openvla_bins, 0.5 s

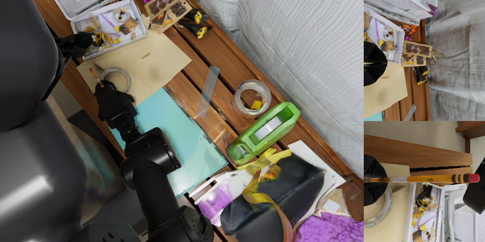R -221 -96 1109, -47 -59 66, 83 -54 10, 6. L -241 -200 1007, 72 -37 58, 55 82 -16, 0. Camera 1119, 0 -19 -98

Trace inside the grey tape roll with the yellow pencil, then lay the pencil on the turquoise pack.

136 121 98 127 128 128 0 128 128 128 128 128 128 0
